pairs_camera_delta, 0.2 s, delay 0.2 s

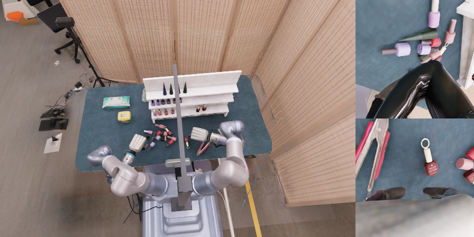R 117 122 1296, -19 34 92, -97 -20 -13, 28, tips -12 93 117, -30 119 141, -36 77 107, -45 70 82, -59 66 70. L -195 158 1250, 57 10 82, 27 -96 -6, 21, tips -1 92 113, 17 114 143, 21 79 91, 37 76 80, 50 77 62. Camera 1289, 0 -46 -89

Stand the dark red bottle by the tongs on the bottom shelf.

R: position x=-39 y=+32 z=+5 rotation rx=+1.2 ry=+2.0 rz=-15.6 grip=+7 thumb thumb_x=+0 thumb_y=+0 thumb_z=+0 index index_x=+0 index_y=+0 index_z=+0 little little_x=+0 little_y=+0 little_z=+0 | L: grip=+7 thumb thumb_x=+0 thumb_y=+0 thumb_z=-1 index index_x=+0 index_y=-1 index_z=+0
